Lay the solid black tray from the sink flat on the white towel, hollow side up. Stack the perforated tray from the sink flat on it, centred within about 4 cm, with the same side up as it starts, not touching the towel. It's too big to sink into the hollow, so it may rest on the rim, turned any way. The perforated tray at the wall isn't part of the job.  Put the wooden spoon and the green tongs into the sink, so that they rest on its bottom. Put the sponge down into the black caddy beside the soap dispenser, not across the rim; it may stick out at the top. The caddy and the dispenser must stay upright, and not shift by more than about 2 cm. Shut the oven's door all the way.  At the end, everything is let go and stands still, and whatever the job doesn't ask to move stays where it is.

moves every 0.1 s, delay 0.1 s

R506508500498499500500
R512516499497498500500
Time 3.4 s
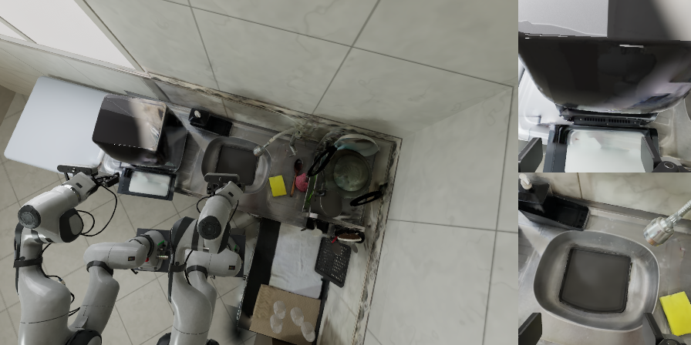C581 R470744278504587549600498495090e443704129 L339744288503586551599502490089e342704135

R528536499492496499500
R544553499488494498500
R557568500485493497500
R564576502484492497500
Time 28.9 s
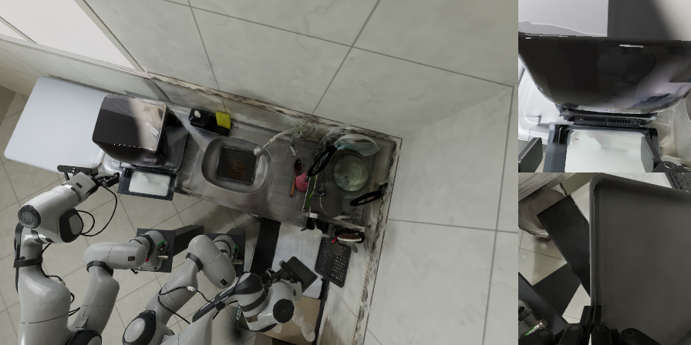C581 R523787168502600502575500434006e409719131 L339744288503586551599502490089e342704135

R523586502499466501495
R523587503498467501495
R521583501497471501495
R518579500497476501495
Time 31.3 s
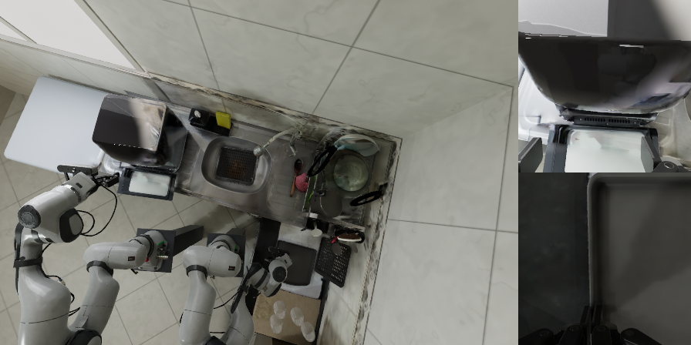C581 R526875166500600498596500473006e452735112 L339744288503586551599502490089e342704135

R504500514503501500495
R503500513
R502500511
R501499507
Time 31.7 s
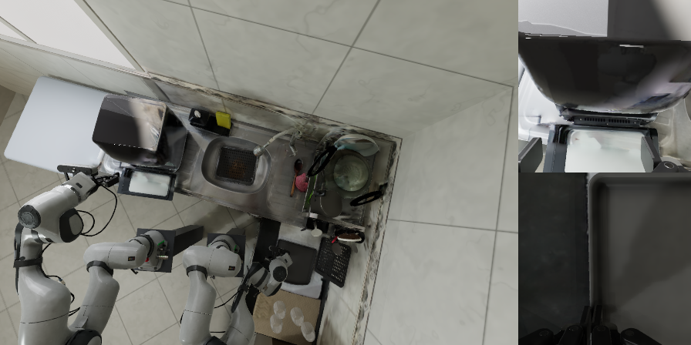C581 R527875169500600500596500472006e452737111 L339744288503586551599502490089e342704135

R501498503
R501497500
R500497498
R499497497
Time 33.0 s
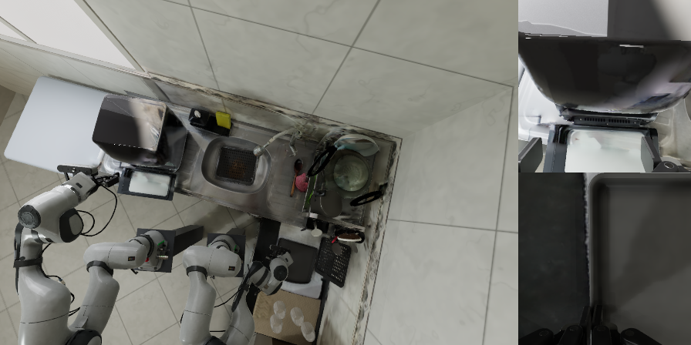C581 R528875169500600501596500472006e452738111 L339744288503586551599502490089e342704135

R497499499
R497499499
R497499500500499500525
R497499500500499500525
R497499500500499500525
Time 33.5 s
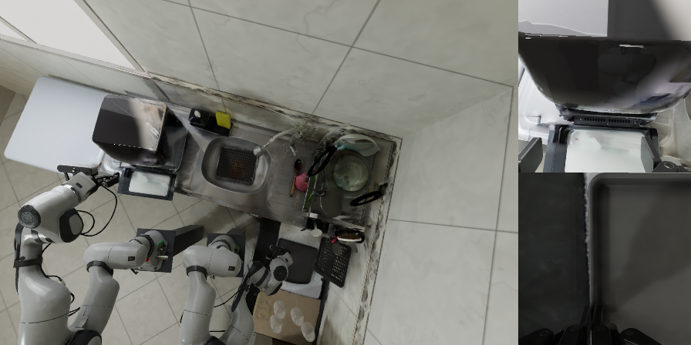C581 R527875169500600501596500472017e451738111 L339744288503586551599502490089e342704135

R497499500500500500514
R499492500
R500485500
R502464500500499500500
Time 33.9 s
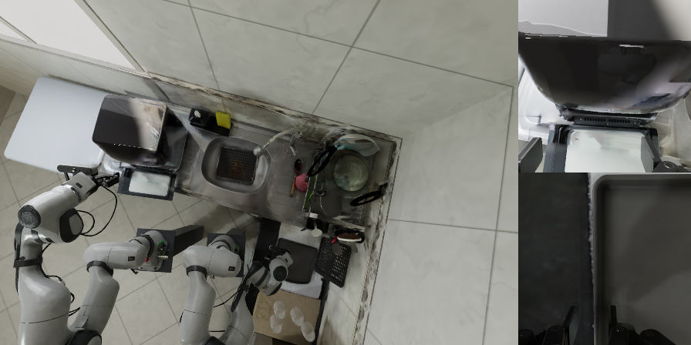C581 R527873169500600501596501472031e450736111 L339744288503586551599502490089e342704135

R503447499
R504428497499495500500
R503416495498493501500
R502409493497490502500
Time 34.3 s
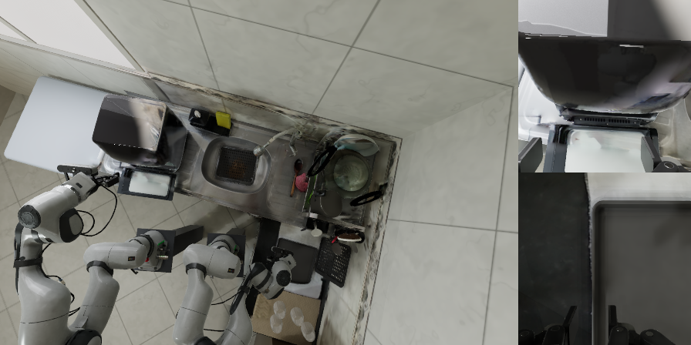C581 R530855171499600505597502475031e444725116 L339744288503586551599502490089e342704135

R503406493496488502500
R506405493497487502500
R509405494498487501500
R514404496500488500500
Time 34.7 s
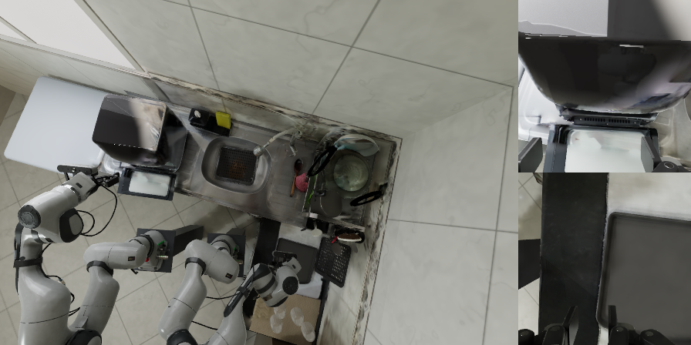C581 R529826170494600501599506489031e434711125 L339744288503586551599502490089e342704135

R518402498502488499500
R519403505504488498500
R519405512506487497500e492518489
R513413522506486496500e497519486
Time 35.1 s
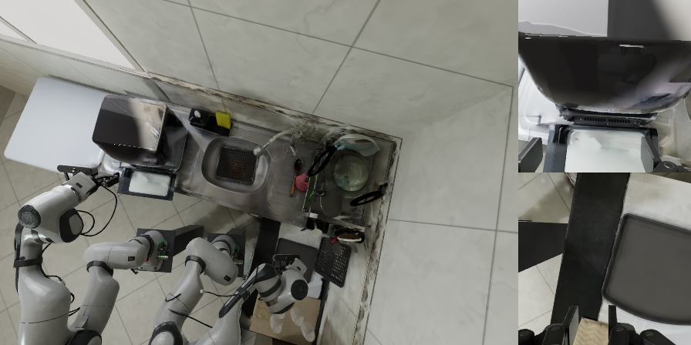C581 R530801171490599497599510503031e428707130 L339744288503586551599502490089e342704135

R508420529506486496500
R501429540505485496500
R496436549506483496500
R490445560506482495500
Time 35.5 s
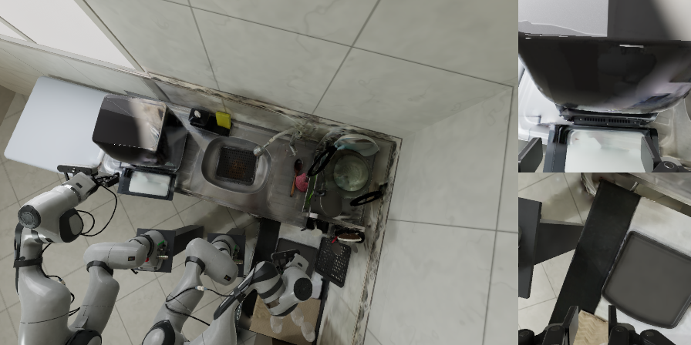C581 R527782182490599496598511519031e428706130 L339744288503586551599502490089e342704135

R486452567506481494500
R480461575506480493500
R474469581506480493500
R470478584505480494500
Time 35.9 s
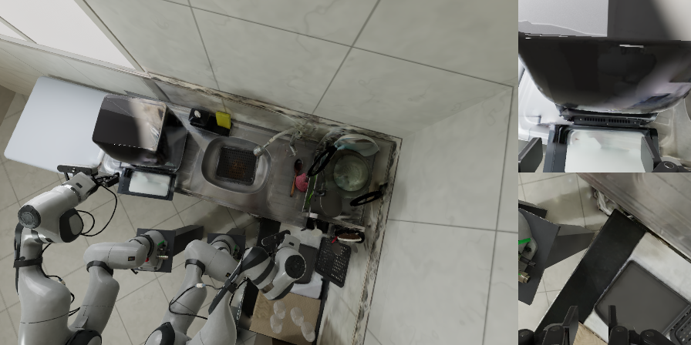C581 R520773204492600495591509540031e435705129 L339744288503586551599502490089e342704135

R468485586506481494500
R469493587506481494514
R469499587505482495514
R469506586504482496514
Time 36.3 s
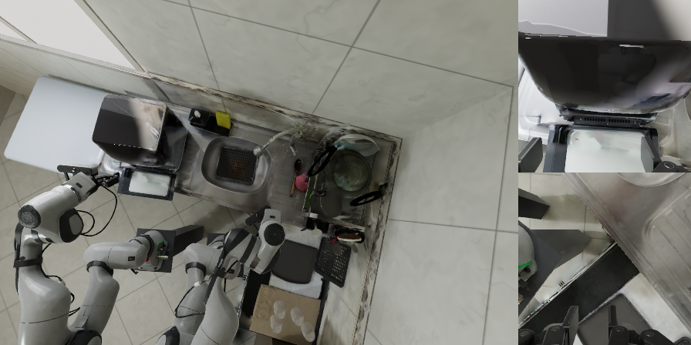C581 R507774228496600496579506561043e446702131 L339744288503586551599502490089e342704135

R469511586503482497500
R469519585502482497500
R468524584502482498500
R467530584501482498500
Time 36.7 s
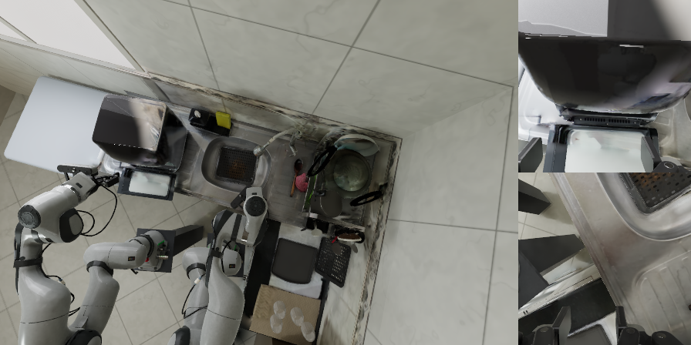C581 R494783250498600495563505577045e459693142 L339744288503586551599502490089e342704135

R466534584501481499500
R466538585501480500500
R467539587501479500500
R470538589501479500500
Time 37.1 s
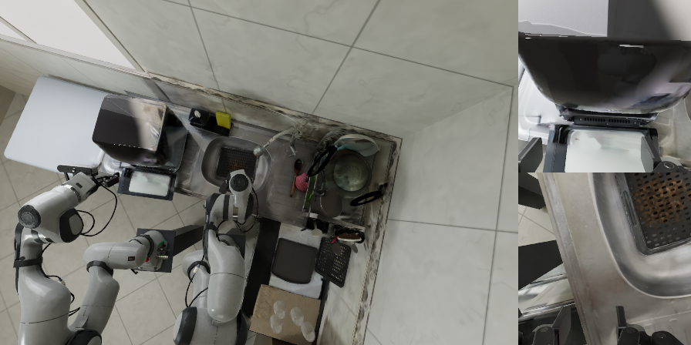C581 R477801271497600492543508590045e465682170 L339744288503586551599502490089e342704135

R471537592501478499500
R475539587501481498500
R478542582502483497500
R485547569503487497500
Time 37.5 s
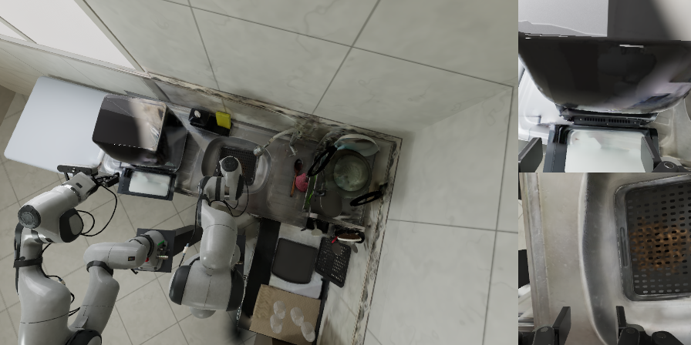C581 R467815286496599489527511596045e460678197 L339744288503586551599502490089e342704135

R489550559504491497500
R494549548505494497500
R494547542506496498500
R494536538506496498500
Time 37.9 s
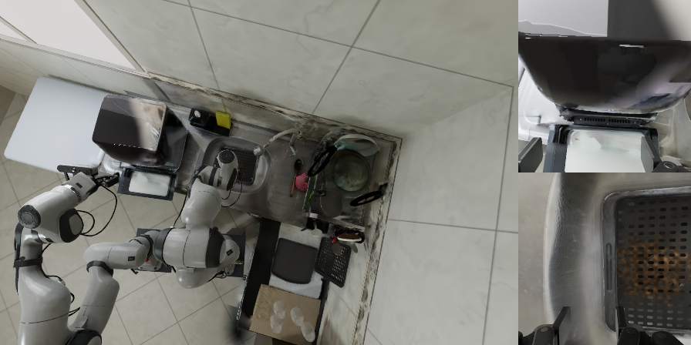C581 R463838292497599488522513597045e445684223 L339744288503586551599502490089e342704135

R496525536506497499500
R498510536507497499500
R499498537507498500500
R498488537508498500500
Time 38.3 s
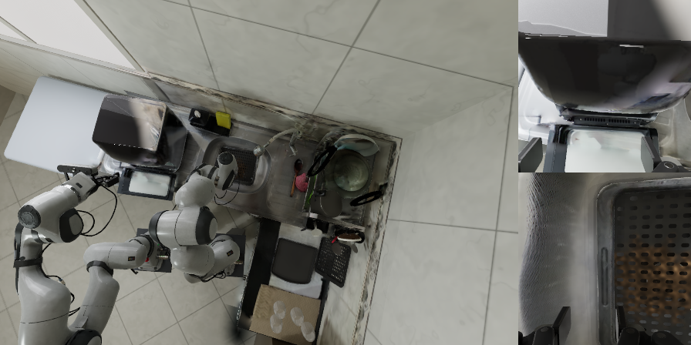C581 R463848292499599486521514597045e440689233 L339744288503586551599502490089e342704135

R497482537508498501500
R496480536508498501500
R496480535508498501500
R495480534508498501500
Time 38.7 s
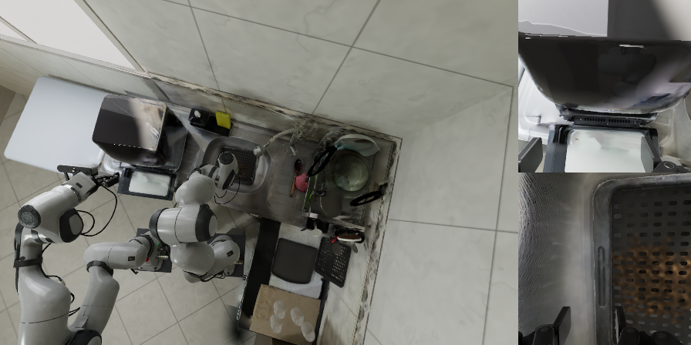C581 R464848293499599486521514597045e440690234 L339744288503586551599502490089e342704135

R495480534508497501500
R495482529506498501500
R495485519504499501500
R496490508
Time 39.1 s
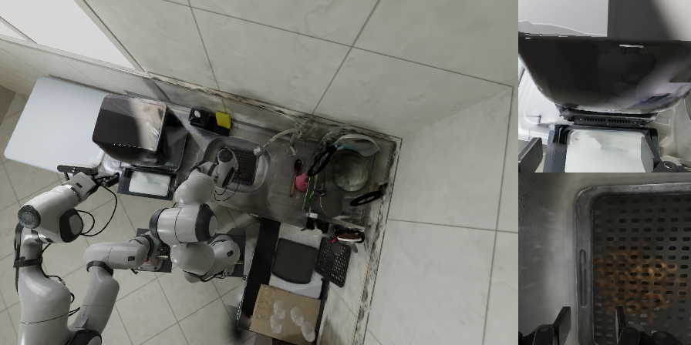C581 R463845302499600492519508598045e440690234 L339744288503586551599502490089e342704135

R496494499
R497497495
R498499493
R499500493
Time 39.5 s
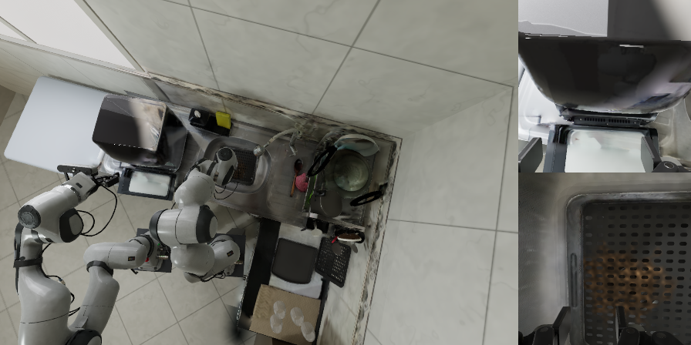C581 R463843303498600494519507598045e440689233 L339744288503586551599502490089e342704135

R500500494
R500500496
R500499498
hold
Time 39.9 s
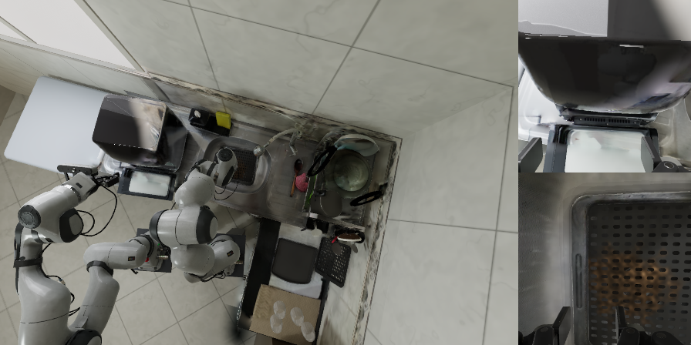C581 R462844301498600493519507598045e440689233 L339744288503586551599502490089e342704135

hold
hold
hold
hold
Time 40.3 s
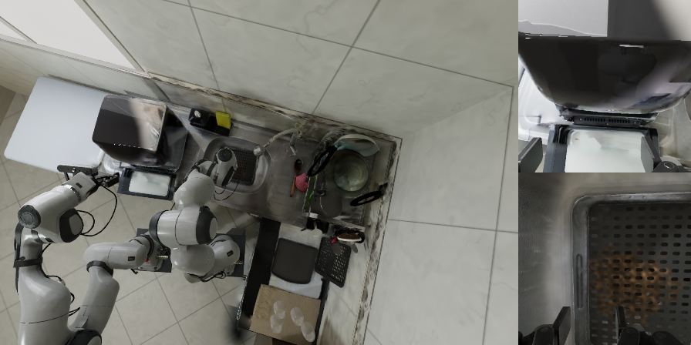C581 R462843301498600493519507598045e440689233 L339744288503586551599502490089e342704135

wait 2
R500504499
R500508497
R498518494
R497527491
R496536490
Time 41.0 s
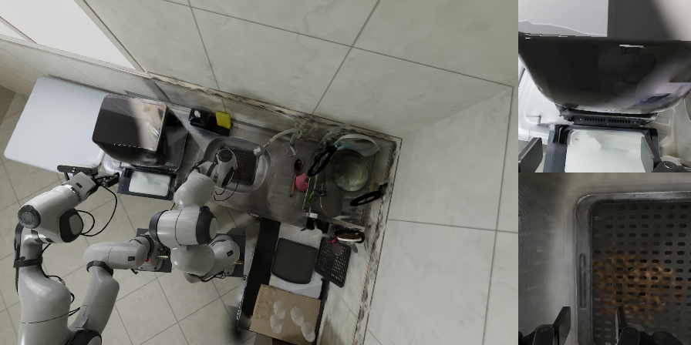C581 R461845299498600492519508598045e440689233 L339744288503586551599502490089e342704135

R498544490
R501549490
R503551490
R503550492
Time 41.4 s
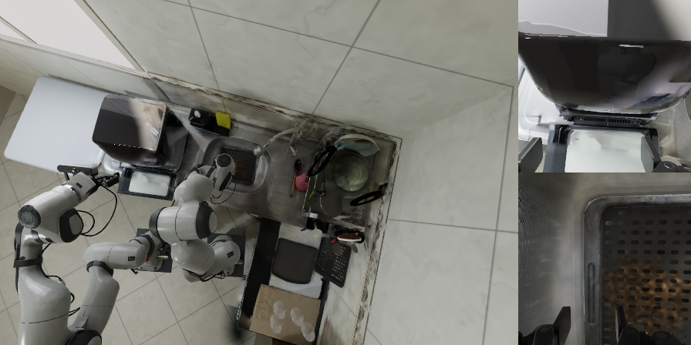C581 R459854295498600492519508598045e439693238 L339744288503586551599502490089e342704135

R503549493500501499500
R503545497
R503543501
R503537506
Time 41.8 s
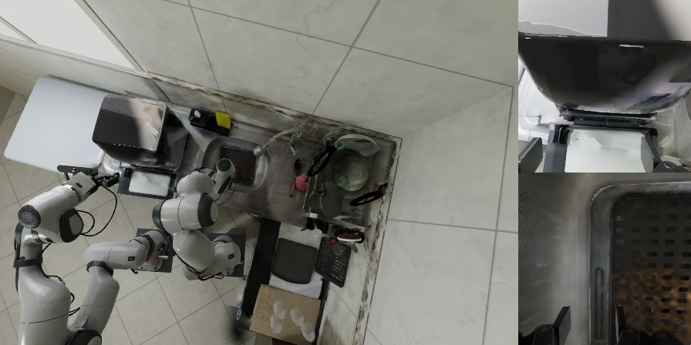C581 R459864291499600492519509598045e439698245 L339744288503586551599502490089e342704135

R503532508
R503526508
R502521507
R502517506
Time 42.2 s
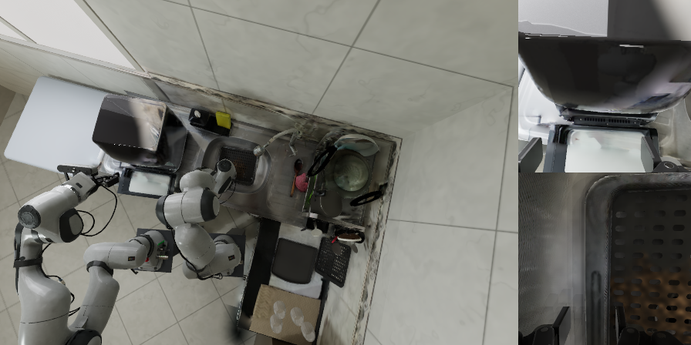C581 R459868292499600491519509598045e439702248 L339744288503586551599502490089e342704135

R501515505
R501515505
R501515504
R502514504
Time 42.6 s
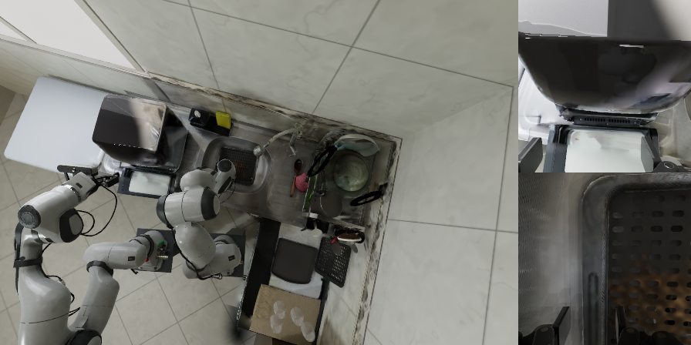C581 R459869292498600492519508598045e440703250 L339744288503586551599502490089e342704135

R502511502
R502506502500500500460
R500502501500500500460
R499498501500500501460
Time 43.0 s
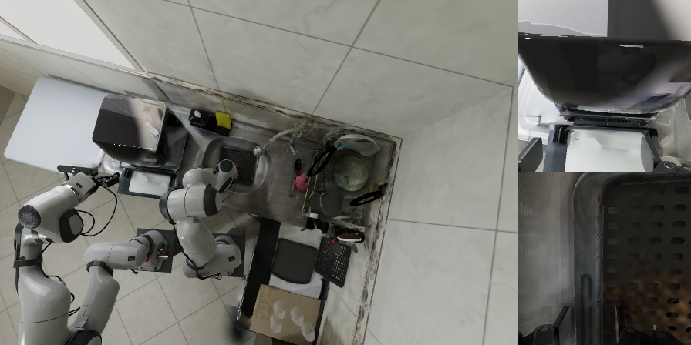C581 R460873293499600493520508598028e440706252 L339744288503586551599502490089e342704135

R498495499500500501473
R498495499500500501478
R498495499500500501478
R498495499500500501478
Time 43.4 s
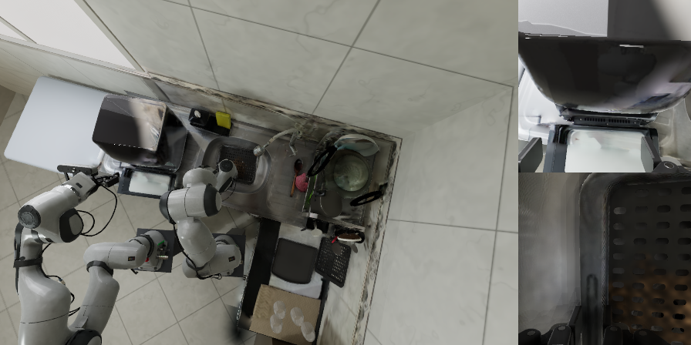C581 R460873293498600492520508598023e441706252 L339744288503586551599502490089e342704135

R498495499
R498495499
R498495499
R498495499
R498495499
R498495499
R498495499
R498495499
R498495499
R498495499
R499495499
R500496499
R501497499
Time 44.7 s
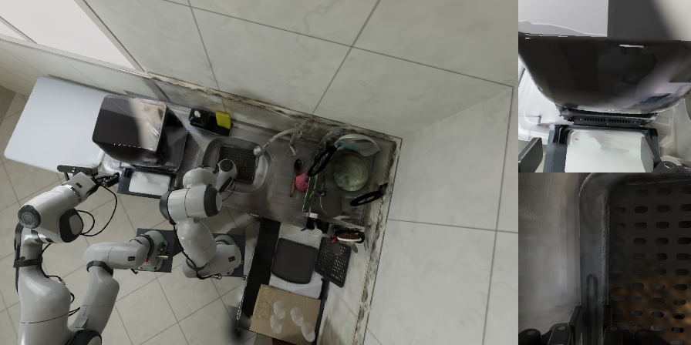C581 R459872294497600492520508598023e441705251 L339744288503586551599502490089e342704135

R501498498
R501500498
R502501498
R502501499
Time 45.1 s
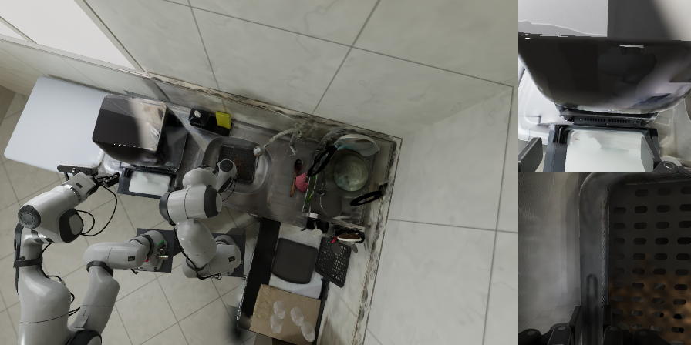C581 R459871293497600492520508598023e441704251 L339744288503586551599502490089e342704135

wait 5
R501496501
R501491502
R501477503
R500464503
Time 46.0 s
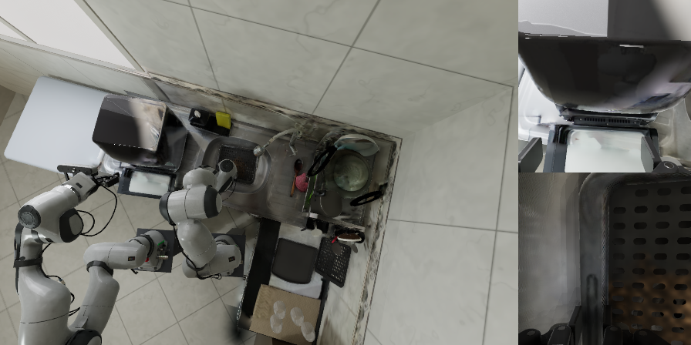C581 R461869294497600493520507598023e441702248 L339744288503586551599502490089e342704135

R498452502
R495445501
R493439495
R492436488500502499490
